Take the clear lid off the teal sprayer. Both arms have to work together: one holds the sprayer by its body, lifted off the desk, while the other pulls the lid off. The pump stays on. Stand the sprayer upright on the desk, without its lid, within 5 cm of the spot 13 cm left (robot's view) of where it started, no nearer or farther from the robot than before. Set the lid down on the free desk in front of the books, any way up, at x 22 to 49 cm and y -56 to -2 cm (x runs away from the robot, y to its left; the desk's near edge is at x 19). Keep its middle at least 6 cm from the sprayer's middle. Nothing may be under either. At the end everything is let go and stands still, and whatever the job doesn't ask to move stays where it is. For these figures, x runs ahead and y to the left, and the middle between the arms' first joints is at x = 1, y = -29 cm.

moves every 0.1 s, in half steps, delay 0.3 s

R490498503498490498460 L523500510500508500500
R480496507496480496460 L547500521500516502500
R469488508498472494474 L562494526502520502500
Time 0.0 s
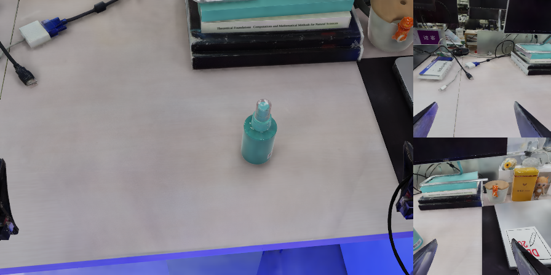C556 R571623330489519598599509509088 L432616321505511599600494496088

R467480510502470494493 L568488527506520502500
R469480510502470494500 L564488526508520501500
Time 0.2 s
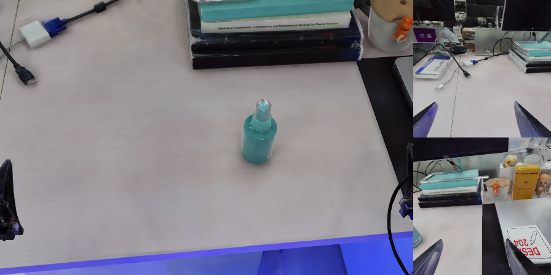C556 R570625330485523596599508513056 L436619323511515598599494490088

R467480510502470494500 L563490522510520501500
R465480510502470494500 L569492519510522501500
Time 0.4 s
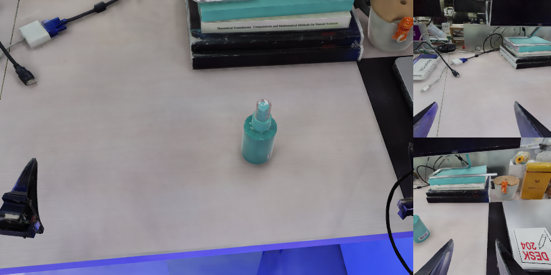C556 R567624331477525594597507522049 L443620325519517597598495482088

R469482510502470494500 L567496515508522501500
R471482510503470492500 L567500513508520499500
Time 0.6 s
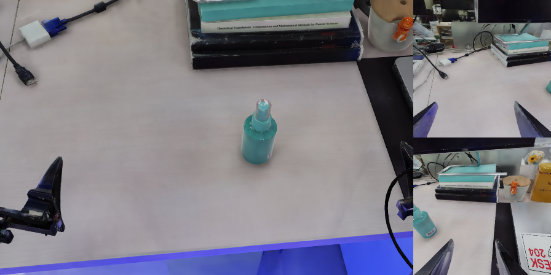C556 R565624332468527591595507531049 L449621327525517595597496476088

R467482510503470492500 L571502511508522499500
R469484508502470494500 L567500511508522499500
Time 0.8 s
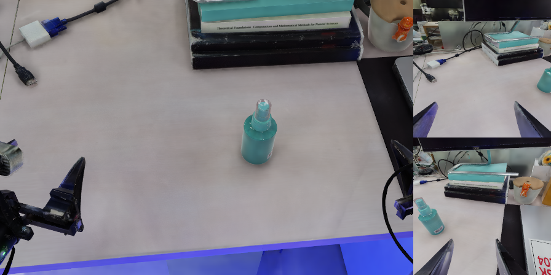C556 R562623332462528588592506538049 L455623328531517594595496470088

R469484508500470494500 L566502508508522499500
R469484508501470492500 L572508505508524499500
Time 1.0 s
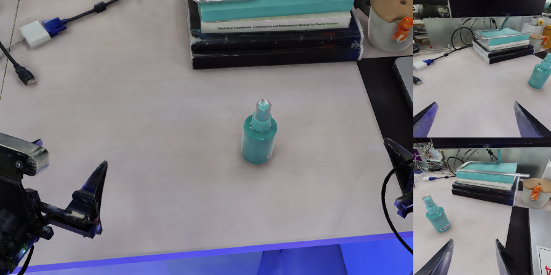C556 R559623333453530583588505548049 L463626329539518590592497461088

R469486508501470492500 L570510503506524498500
R470492506498470494500 L570510505506524498500
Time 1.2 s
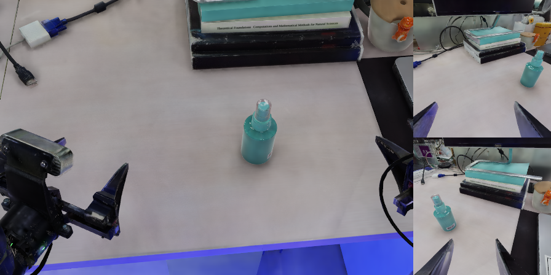C556 R556622334446532578583504556049 L469627330545518588589497455088

R468492506498470494500 L572514505506524500500
R470492504498470494500 L570516505504524500500
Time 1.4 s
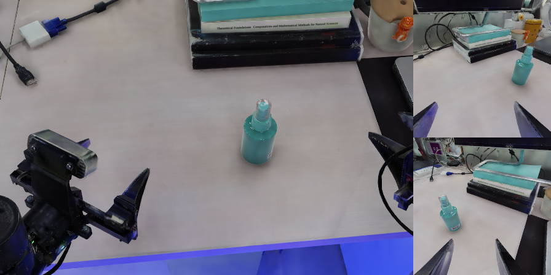C556 R554621335441533574579503561049 L474629330550518585587498450088

R470492504498470494500 L570516507504524500500
R470492502496470494500 L568518507504524500500
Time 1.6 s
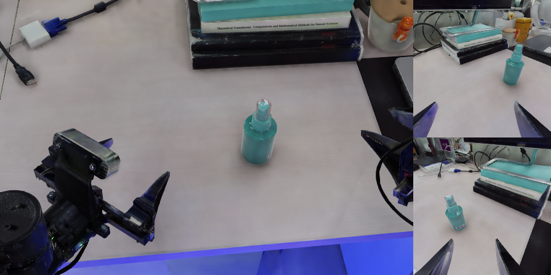C556 R551620336434536566572503570049 L482632331557518580582498442088

R472494502496472494500 L564516506502524500500
R480496499498480496500 L542508503502516500500
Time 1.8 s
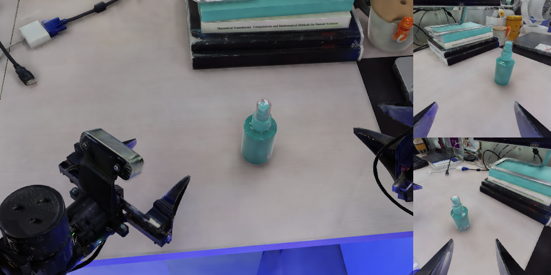C556 R548620337429538560565502576049 L489635332563518576577499436088

R484498497500482498500 L532508506502514500500
R484496499500484498500 L529510510500514502500
